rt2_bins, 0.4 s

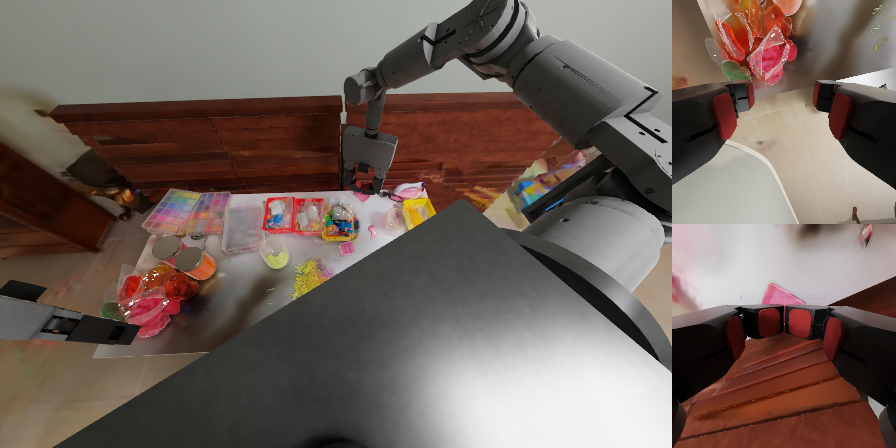R 592 -454 6, 0 1 -100, 82 58 0, 1. L 448 370 216, 0 1 -100, -71 -70 -1, 106. Base. Head -32 58. Camera 131 -31 735, 45 -28 -85, -53 -85 0

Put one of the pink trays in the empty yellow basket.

0 121 130 130 129 129 238 255 128 128 128 128 128 128 0 128 128 128 128 128
